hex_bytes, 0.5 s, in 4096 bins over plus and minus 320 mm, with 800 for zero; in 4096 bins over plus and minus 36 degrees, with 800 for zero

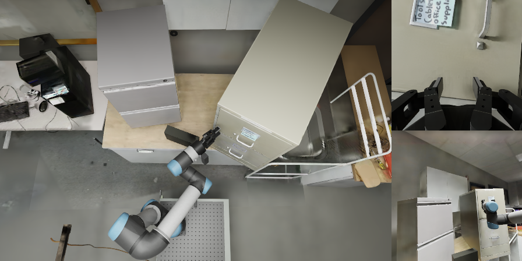R 109 1146 357, 75 4 66, 8 99 -15, 46. Camera 1720, 0 95 30, 100 0 0

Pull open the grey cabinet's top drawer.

7FF8007FF7F47FF7FF000
